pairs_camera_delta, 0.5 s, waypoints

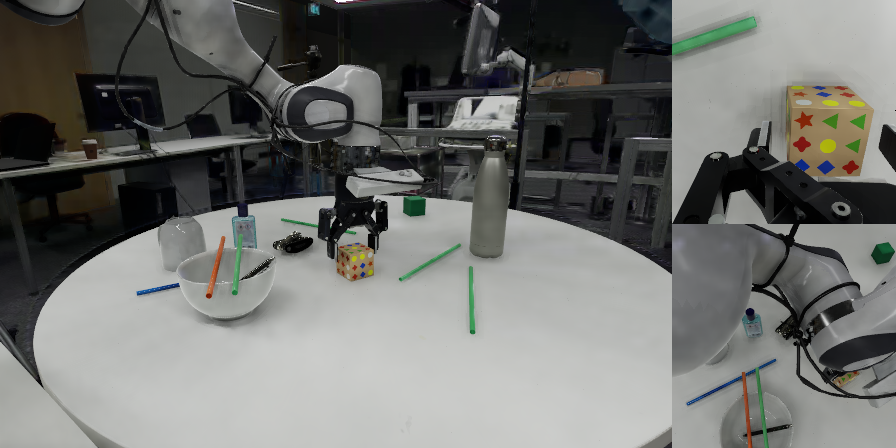R 34 62 810, 0 96 28, -86 14 -49, 84. Camera 326, -2 -96 -28

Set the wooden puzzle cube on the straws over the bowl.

position x=+2 y=+1 z=+0 rotation rx=+0.1 ry=+0.3 rz=-0.8 grip=-1
